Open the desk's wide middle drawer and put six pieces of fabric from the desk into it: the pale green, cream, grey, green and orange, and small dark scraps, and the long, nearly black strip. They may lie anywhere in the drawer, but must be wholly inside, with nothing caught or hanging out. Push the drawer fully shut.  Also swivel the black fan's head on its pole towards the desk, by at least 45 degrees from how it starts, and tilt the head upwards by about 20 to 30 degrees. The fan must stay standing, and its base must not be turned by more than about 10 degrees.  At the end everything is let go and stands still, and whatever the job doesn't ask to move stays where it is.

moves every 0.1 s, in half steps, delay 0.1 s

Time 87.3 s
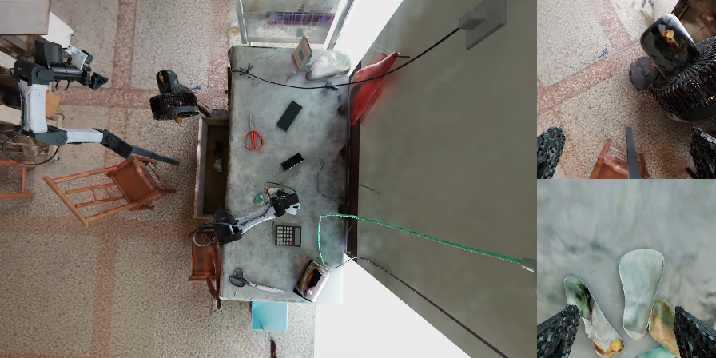C588 R521814234513599506466510406072 L312752380527588539584498446094

R500506497
R500506497
R498506499
R498506499
R498506499
R498506499
R498504499
R498504499
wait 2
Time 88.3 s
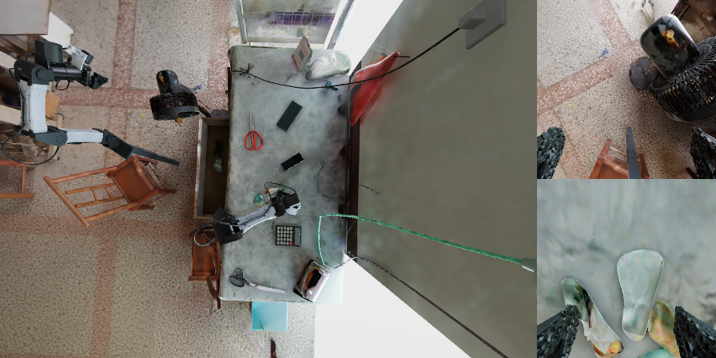C588 R521815234512599506465510407072 L312752380527588539584498446094

hold
R497506498499500502495
R495512496498500503495
R489528494495500509500
R488538493493502515500
R490544493492502517500
R494542495494502518500
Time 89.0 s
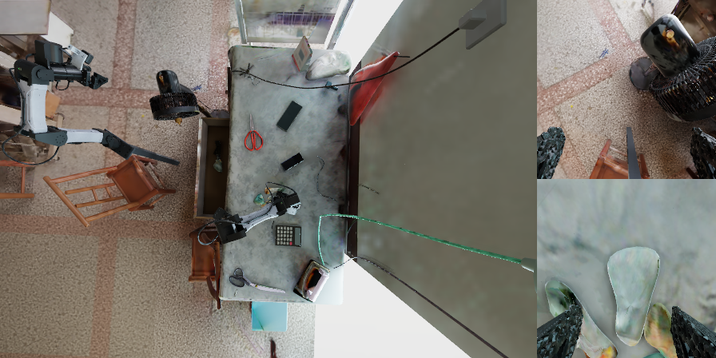C588 R519820233506600503465505407067 L312752380527588539584498446094

R500528497496500512500
R506514499498500506500
R510502503
R515498504
R515500504
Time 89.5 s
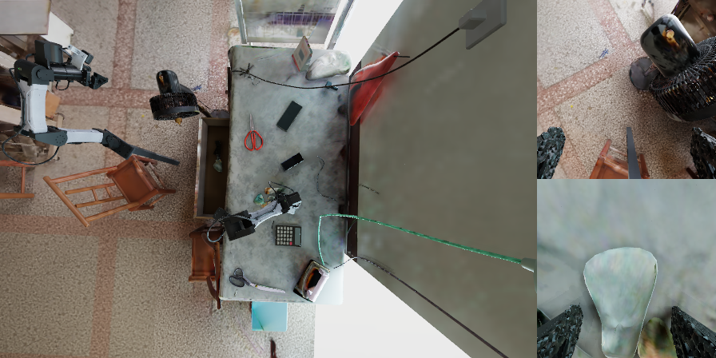C588 R517827232498600500464499407067 L312752380527588539584498446094

R513506503
R513504503
R510504503
R510504503
R510504503
R510504503
R510504503
R510504503
R510504503
R510504503501500498495
R510504503501500498495
R510504500500500500490
R508504499498500499490
R506504499498500499490
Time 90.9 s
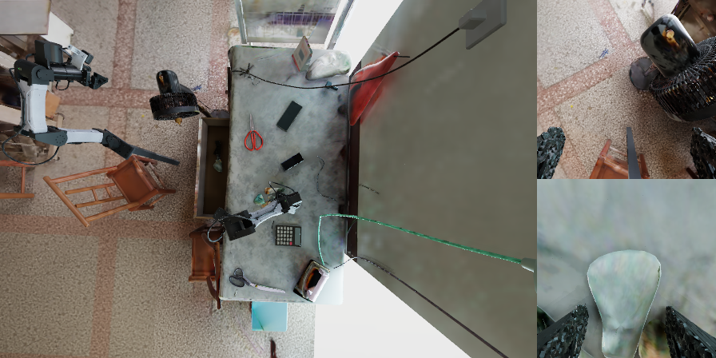C588 R518827233499600501464500407057 L312752380527588539584498446094

R503504500500500500490
R501504498499500502490
R498504499499500502490
R497504500499500502490
R496504499499500502490
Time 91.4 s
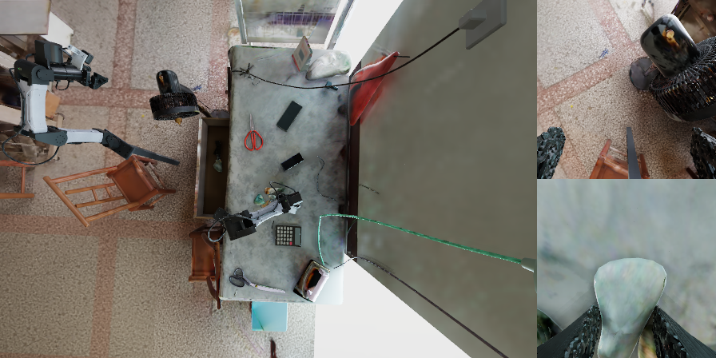C588 R519827233500600500464500407041 L312752380527588539584498446094

R496504499500500503495
R496504499500500503495
R496504499500500503495
R496486499500500503505
R496470499
R492426504499498502500
R488384509499494502500
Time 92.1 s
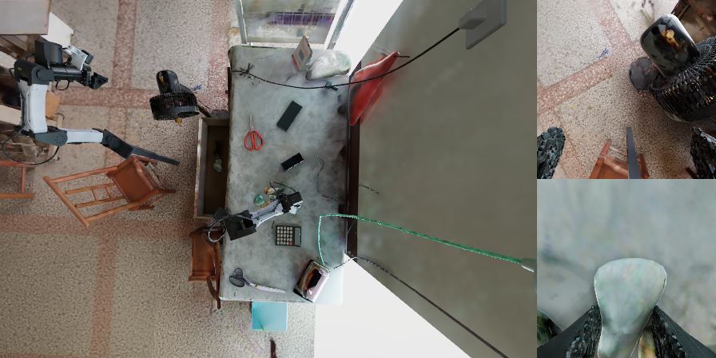C588 R519826233500600500464500407040 L312752380527588539584498446094

R457372545500474500500
R421376580500452500500
R379406614499430504500
R365434626498418506500
R357452617498416506500
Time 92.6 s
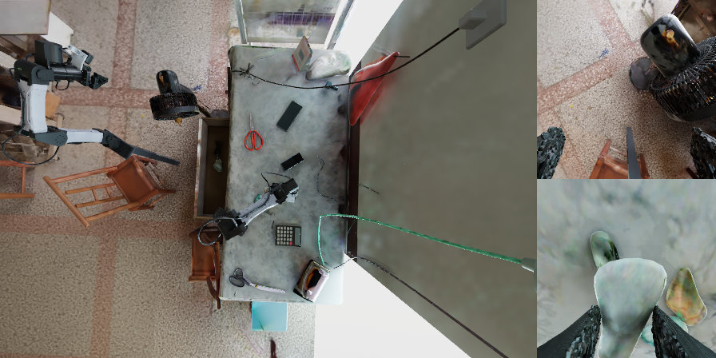C588 R512812248501600500488500401040 L312752380527588539584498446094

R353458609500414503500
R347458594502414501500
R341460585503414500500
R335460567503414500500
R330462553503414500500
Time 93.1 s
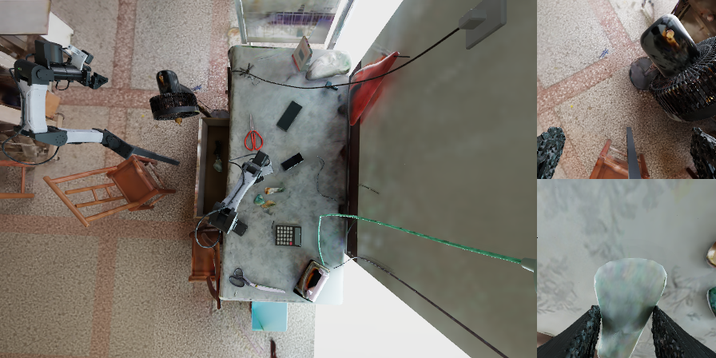C588 R482811272499600498545499411040 L312752380527588539584498446094

R328466534502416501500
R326470520502414501500
R324476499502416501500
R323480485502416501500
R331504473502418501500
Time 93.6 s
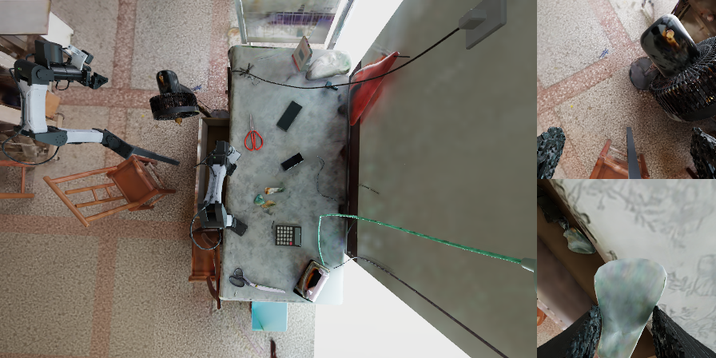C588 R445811280500600499587499451040 L312752380527588539584498446094

R339528470502422501500
R380582473500440503500
R414626477499456502500
R457654487500476503500
R474660505506486505500
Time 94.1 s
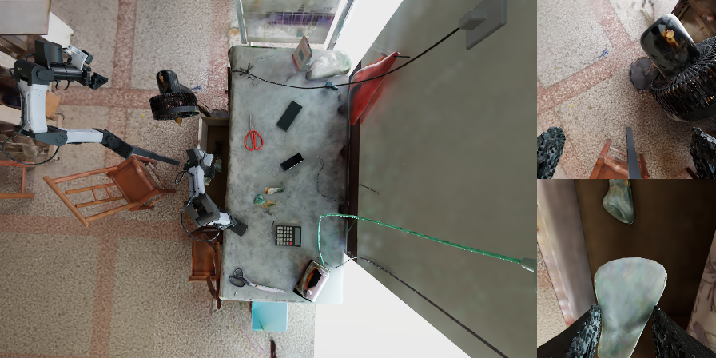C588 R420827274503600495600497492040 L312752380527588539584498446094

R477648517511492509500
R474640523515492509500
R472628526517492511500
R472624524514492511500
R473606522513492510500
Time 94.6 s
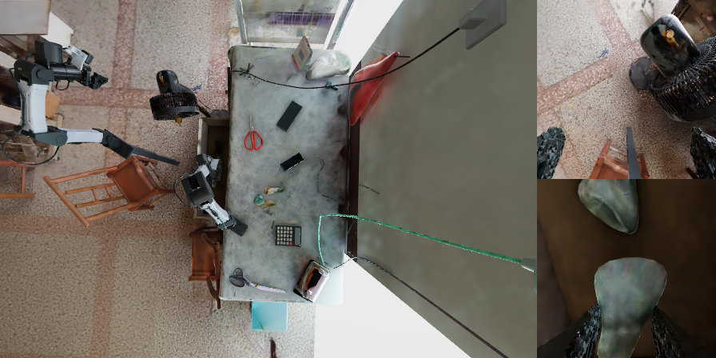C588 R420861272504600494600496493040 L312752380527588539584498446094

R473592519511494509500
R469558524513494510500
R468532528513494510500
R467506530510494510500
R470492525507494508500
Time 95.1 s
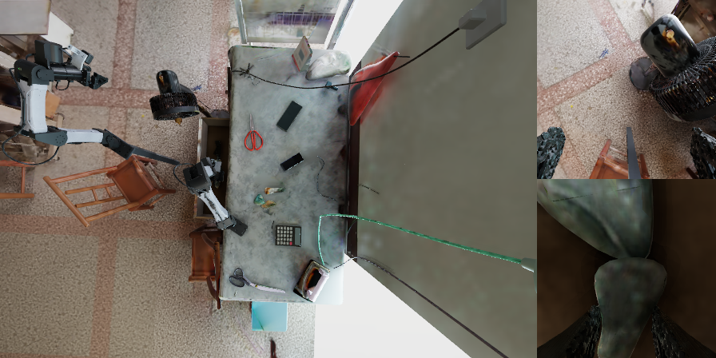C588 R420879272503600497600497494040 L312752380527588539584498446094

R475488516505494506500
R478488509501494506500
R480488503499494504500
R482488501499494504500
R483488499499494504500
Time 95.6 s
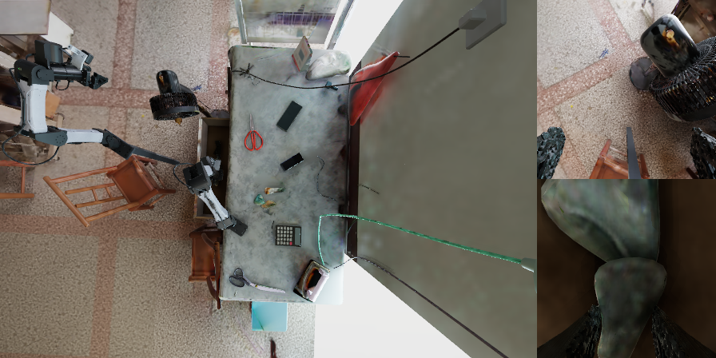C588 R419880274502600500600498494040 L312752380527588539584498446094

R487490500
R492490501
R495490504
R496490502
R498490503
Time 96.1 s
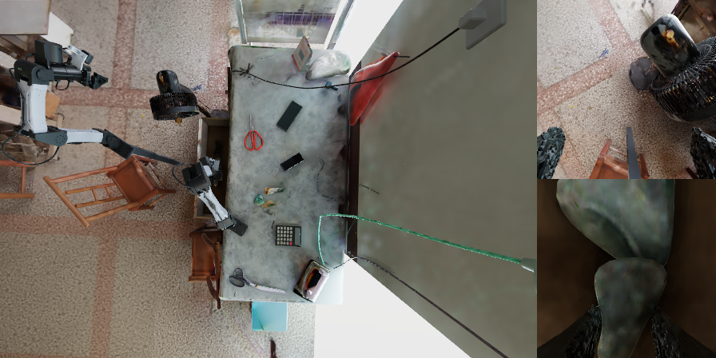C588 R418879274501600499600499497040 L312752380527588539584498446094

R496490505
R497492508
R498494506
hold
hold
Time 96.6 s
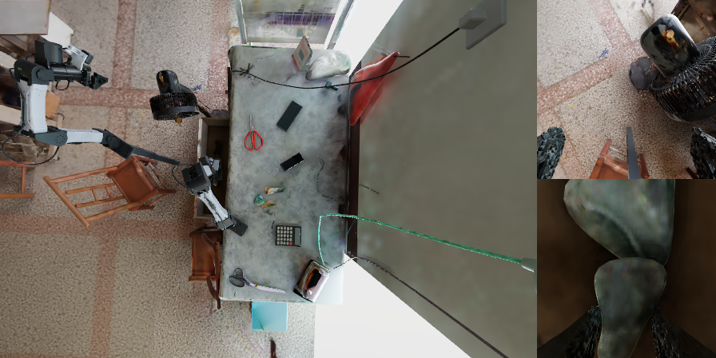C588 R417878274500600499600500497040 L312752380527588539584498446094

hold
R500500500500500500514
R500500500500500500514
R500500500500500500509
hold
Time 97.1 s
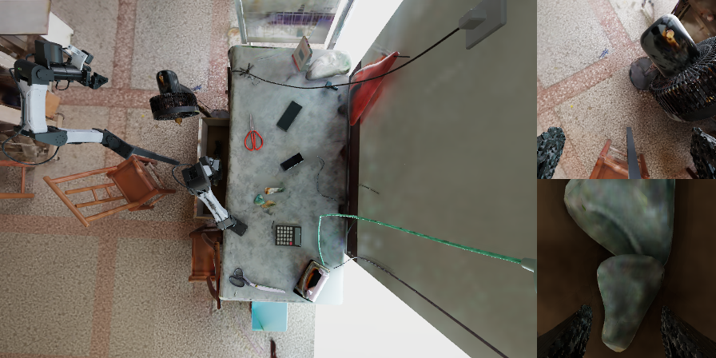C588 R417878274500600499600500497053 L312752380527588539584498446094

R500476500
R500452500
R501398498
R505360491
R511338479492500497500
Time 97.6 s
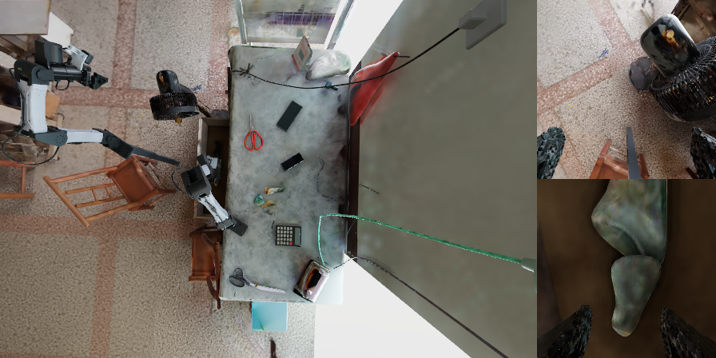C588 R416867278499600503600502497053 L312752380527588539584498446094

R515336471489500494500
R523340460483502492500
R525340464482504491500
R551344473483514492500
R577350479485526493500
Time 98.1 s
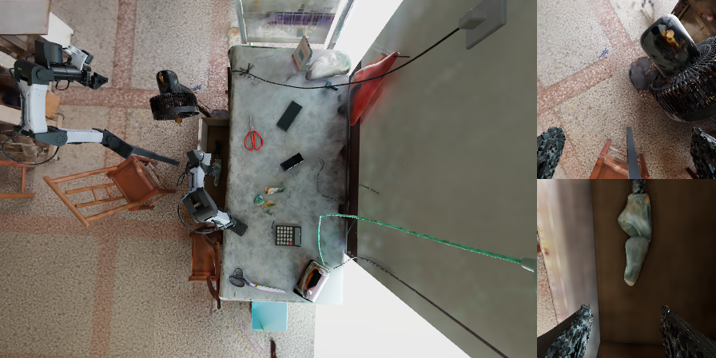C588 R415830279496600506600504496053 L312752380527588539584498446094

R628386485482546494500
R659416491482560494500
R674450490482570497500
R677464487484574498500
R675474479488576499500
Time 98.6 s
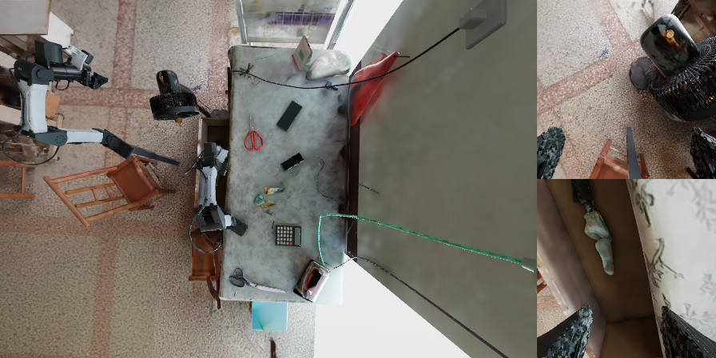C588 R441809280499600503593502463053 L312752380527588539584498446094

R672476473493578500500
R669486458498578499500
R666492449500578497500
R657506434504576495500
R651520422505576494500
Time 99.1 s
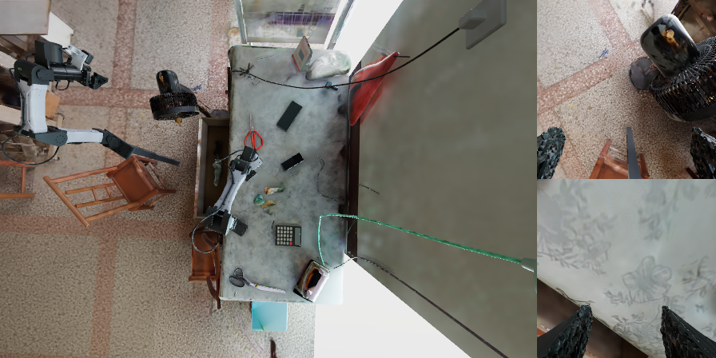C588 R477805273499600501561501421053 L312752380527588539584498446094

R640538411509574492500
R634550409513574487500
R619552420515564484500
R610546436515556481500
R586532460513540483500
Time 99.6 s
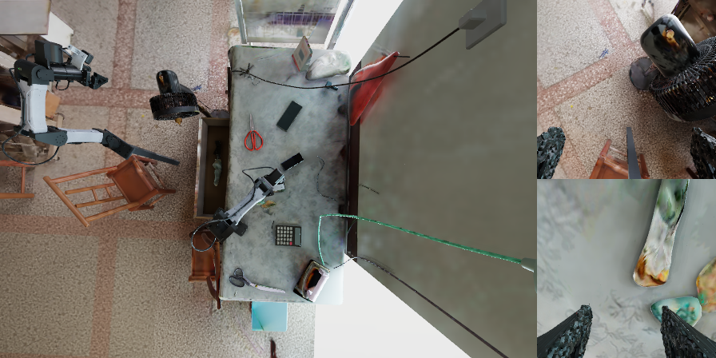C588 R501811253503600504518503402053 L312752380527588539584498446094

R568524477512530484500
R543516493509518489500
R528514499506512492500
R520512500504510495500
R516512499502508497500
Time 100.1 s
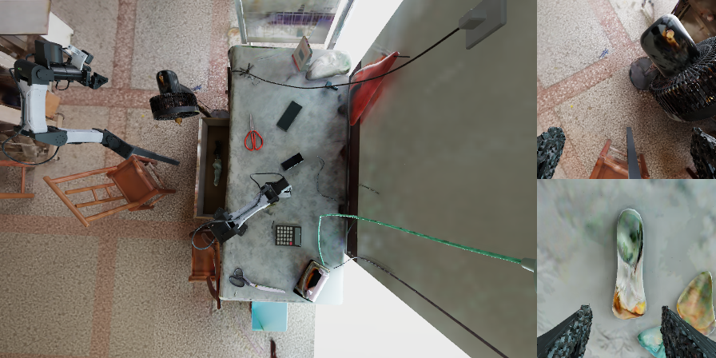C588 R509814249509599507506507400053 L312752380527588539584498446094

R514512498502508497500
R514512498502508497500
R511512499501508498500
R507510498
R504508498
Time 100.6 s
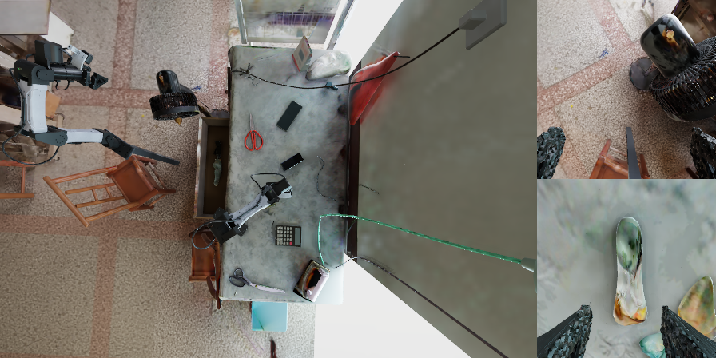C588 R511814249511599509503508400053 L312752380527588539584498446094

R501508498
R498508499
R498508499
R498506499
R498504499
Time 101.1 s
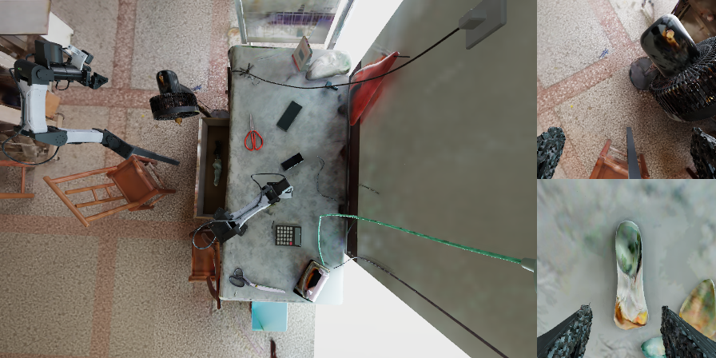C588 R512815249511599509502508400053 L312752380527588539584498446094

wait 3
R500506500
R500512500498500503500
R503528500494500508500
R504542501490500513500
R506544502489500514500
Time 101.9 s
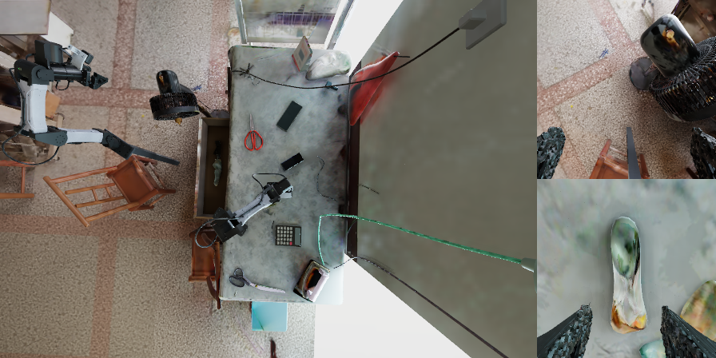C588 R511819248507600506501506400053 L312752380527588539584498446094

R511534506490500513500
R517514511496500505500
R517502511497500500500
R512498507
R512500507
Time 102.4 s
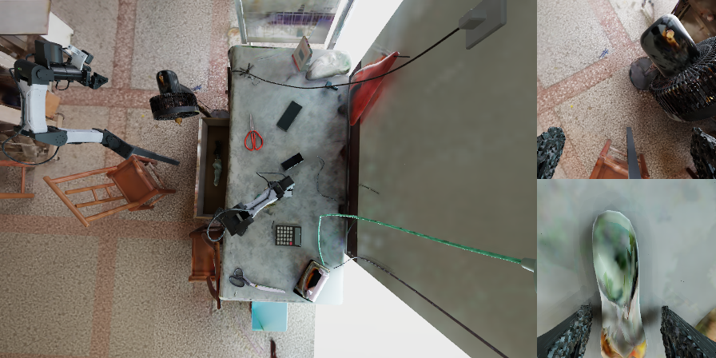C588 R510827248498600500501500400053 L312752380527588539584498446094

R512502507
R512506507
R511506506
R509506505
R509506505
R509506505
R509506505
R509506505
R509506505
R509506505
R509506505500500497495
R509506505500500497495
R509506505498500499490
R508506503498500499490
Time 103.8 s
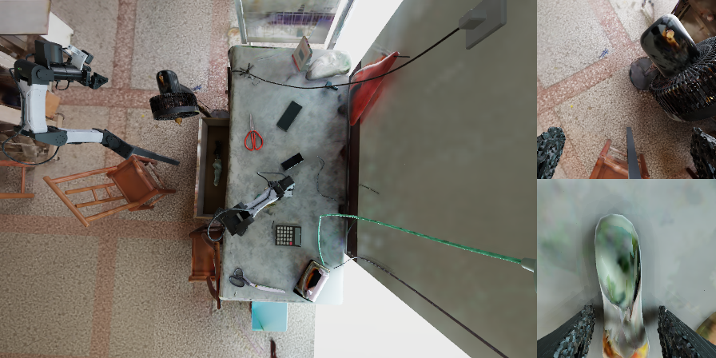C588 R511827248498600500501500400047 L312752380527588539584498446094

R508506503498500499490
R506506502498500499490
R504506501500500500490
R503506502499500502490
R502506501499500502490
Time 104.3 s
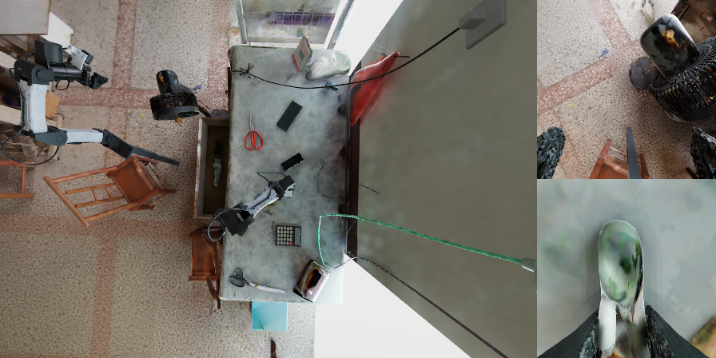C588 R511827249499600500501500400031 L312752380527588539584498446094

R502506501499500502495
R502506501499500502495
R502506501499500502495
R502490501499500502505
R502474501
R503434502
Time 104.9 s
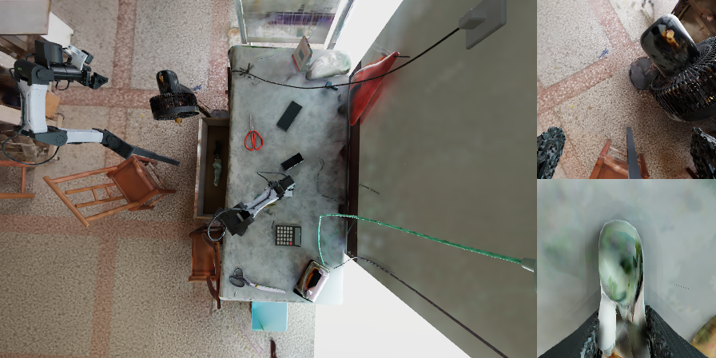C588 R512827249499600500501500400030 L312752380527588539584498446094

R502394501
R477366513499490502500
R449352521499480502500
R399378543497460500500
R360412564495442504500
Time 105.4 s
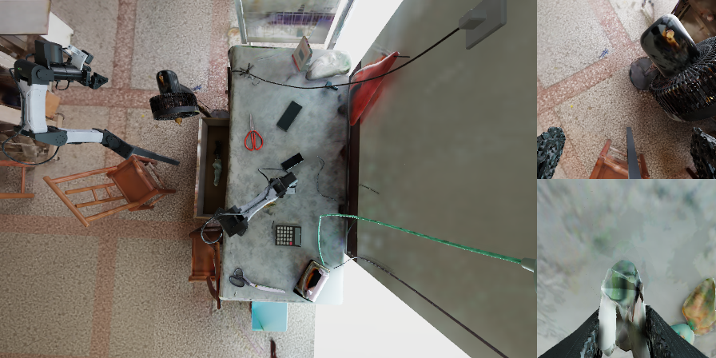C588 R512811254501600502506502400030 L312752380527588539584498446094

R335446567494432505500
R335462560493430502500
R336470545496428502500
R332474532497428500500
R330480511496426499500
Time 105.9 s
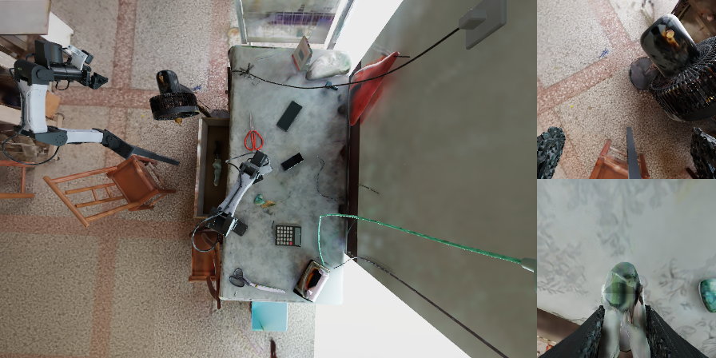C588 R481804272499600501550501414030 L312752380527588539584498446094

R327482498497426500500
R330486478498424499500
R334488463498424499500
R340492445500424497500
R346496437501424498500
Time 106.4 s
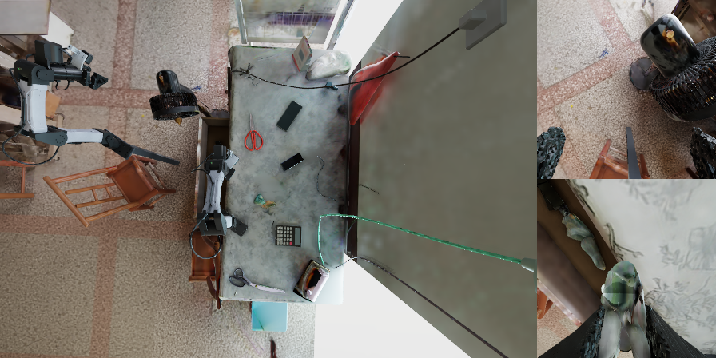C588 R444805273499600498587500451030 L312752380527588539584498446094

R365528436503430500500
R382558444506436499500
R420602463507456500500
R448630485508470503500
R475656506508486503500
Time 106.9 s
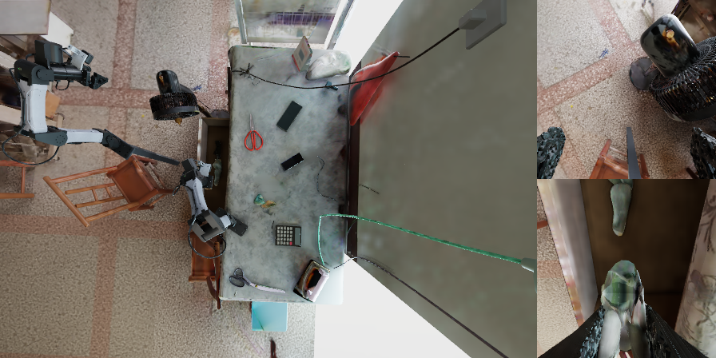C588 R418818259502600495600498492030 L312752380527588539584498446094

R483662519511492506500
R478654529515494509500
R474646533519494512500
R472636536519494512500
R472628534517494511500
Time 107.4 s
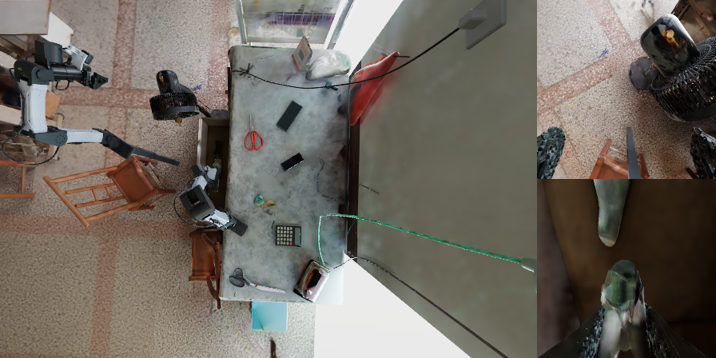C588 R420852257505600492600495494030 L312752380527588539584498446094

R471610531517494511500
R474592528515494509500
R474560528513494510500
R475540526511496509500
R475516526511496509500
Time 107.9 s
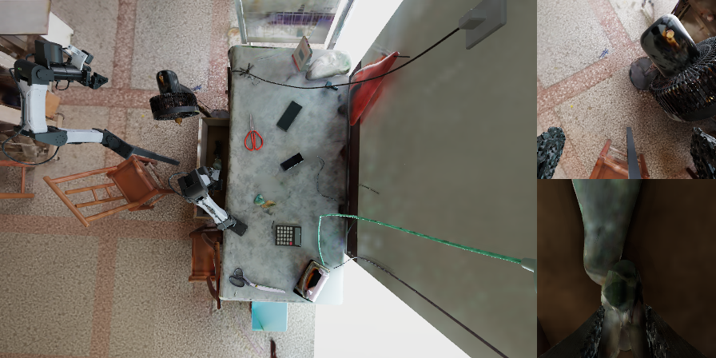C588 R419874257503600495600496495030 L312752380527588539584498446094

R477504523510496507500
R482498514505496504500
R487498507
R486496505
R488498503
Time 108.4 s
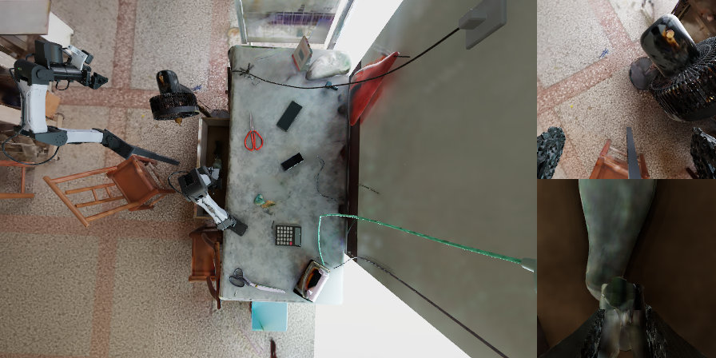C588 R418875260501600499600499495030 L312752380527588539584498446094

R490498503
R496498499
hold
R501498496
R502498494
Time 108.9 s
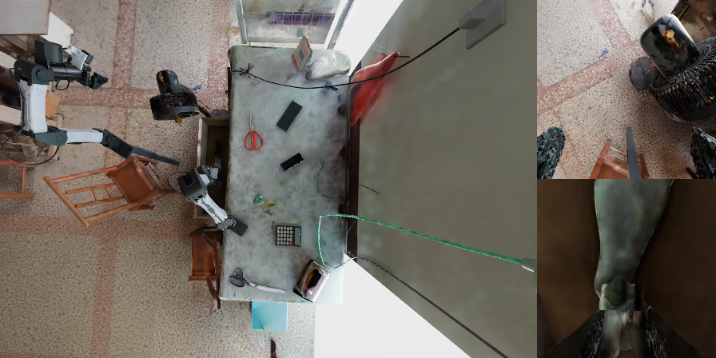C588 R416875261500600500600500496030 L312752380527588539584498446094

R502500494
R501500496
hold
hold
hold
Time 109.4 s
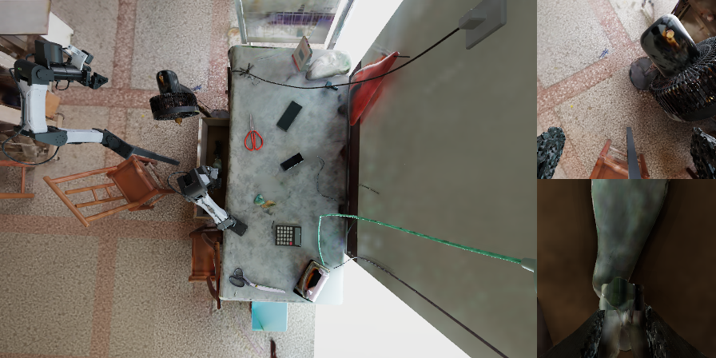C588 R417875261501600499600499496030 L312752380527588539584498446094

hold
R500498500500500500540
R500498500502500501540
R500498500502500501540
R500500500502500501521
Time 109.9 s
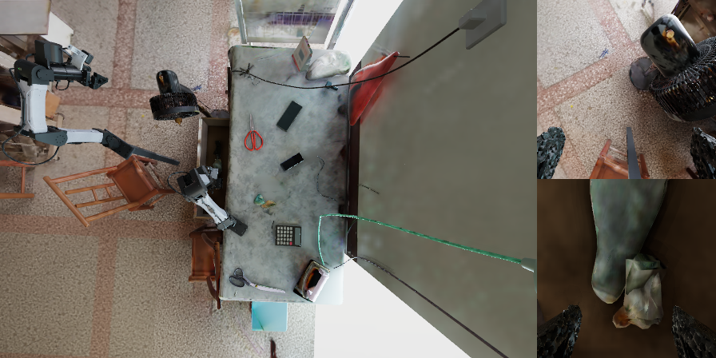C588 R417875261501600499600499496074 L312752380527588539584498446094

R500476500502500501511
R500452500
R500394500
R498344503
R500314500
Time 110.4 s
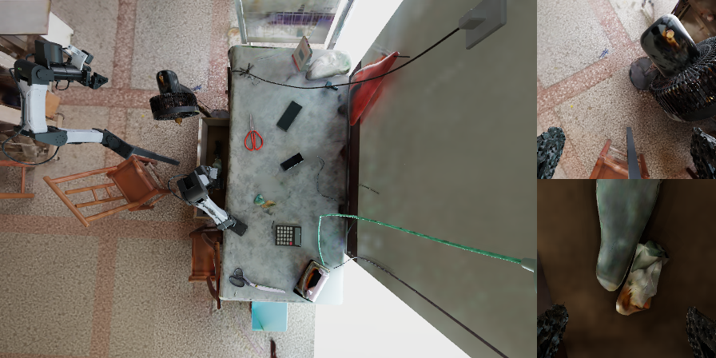C588 R416866261500600500600500496089 L312752380527588539584498446094

R510312487494498498500
R524320473488502493500
R531322473486508492500
R566332477485532493500
R599342483485554493500
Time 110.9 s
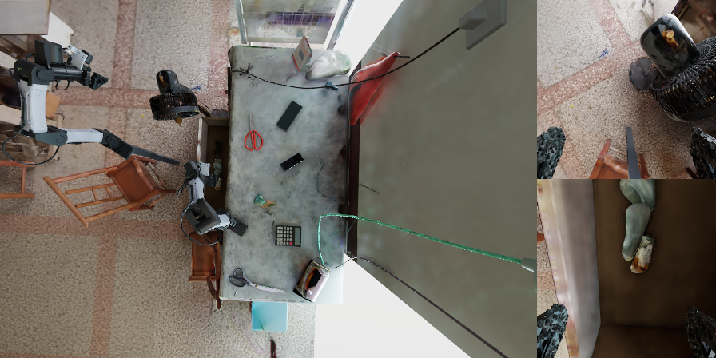C588 R414829265497600505600504496089 L312752380527588539584498446094

R644380487484588495500
R662412486485606496500
R667440477488618499500
R659452474493622500500
R649460464498622499500
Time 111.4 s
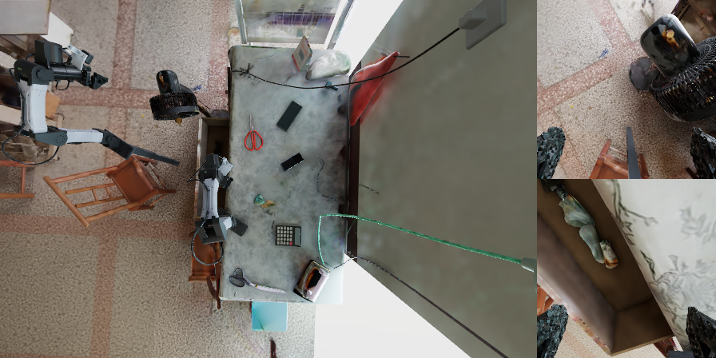C588 R443810265499600499580500439089 L312752380527588539584498446094

R645466460504622498500
R636482445511622496500
R627498434515622494500
R613524418523620490500
R609538420531620483500
